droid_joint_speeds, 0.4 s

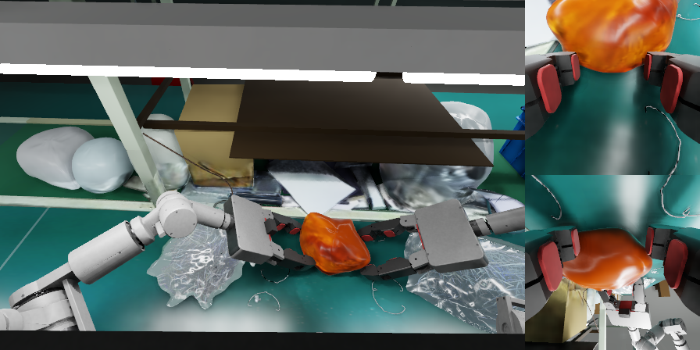R joints 130 -73 97 63 56 -105 -82, 511 -325 27, 11 71 -70, -99 17 1, 106. L joints -113 -96 143 -79 -39 54 30, 537 -126 28, 13 -75 -65, -99 -17 0, 106. Torso joints 574. Base. Head 0 46. Camera 137 1 774, 69 0 -72, 1 -100 0

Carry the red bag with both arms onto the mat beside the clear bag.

[0.01, 0.00, 0.00, 0.03, 0.01, -0.02, 0.03, 0.00, 0.00, 0.00, 0.01, -0.03, 0.01, 0.02, -0.03, 0.00, 0.000, 0.000, 0.000, 0.000, 0.00, 0.00]
